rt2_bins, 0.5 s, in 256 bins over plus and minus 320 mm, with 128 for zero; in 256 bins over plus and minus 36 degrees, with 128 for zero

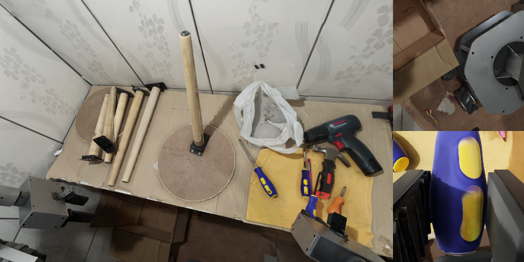R 515 -287 110, 37 14 -92, -25 -94 -24, 27. L 407 336 126, -5 -31 -95, -46 -83 30, 66. Camera 492 -126 681, 35 28 -90, 21 -95 -21

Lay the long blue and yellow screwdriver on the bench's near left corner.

0 125 180 130 181 113 143 255 146 95 131 79 145 165 43
